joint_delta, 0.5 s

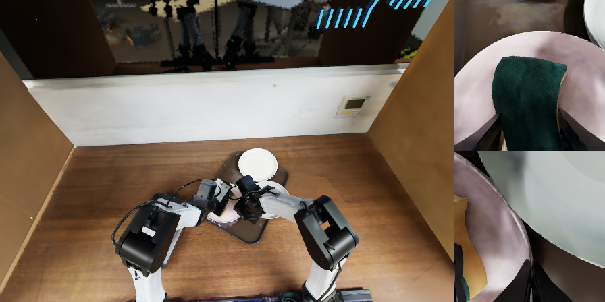R joints 29 103 58 -28 -6 72, 318 -53 27, 20 23 -95, -63 -71 -31, 3. L joints -27 107 50 11 7 10, 385 24 32, 54 -42 -73, -63 -78 -2, 46. Camera -69 26 889, 65 -3 -76, -6 -100 -1

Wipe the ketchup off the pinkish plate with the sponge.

R501502502498491484497 L531476422502524525459
